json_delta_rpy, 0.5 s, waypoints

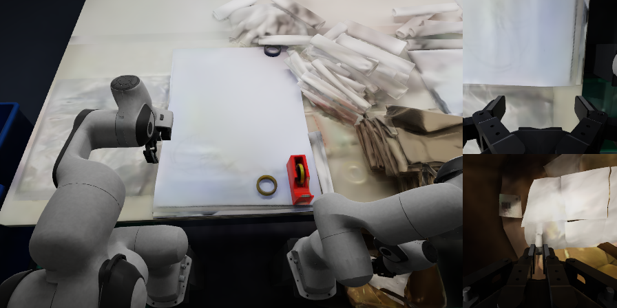R -55 -550 -122, -6 20 -98, -51 -85 -14, 9. L 334 278 301, 0 2 -100, -100 2 0, 85. Camera -148 31 1096, 49 -2 -87, -5 -100 -1

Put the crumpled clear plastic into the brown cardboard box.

{"right": {"position": {"x": -0.9, "y": 6.9, "z": -29.8}, "rotation": {"roll": -0.5, "pitch": 0.4, "yaw": 0.6}, "grip": 0.00}}
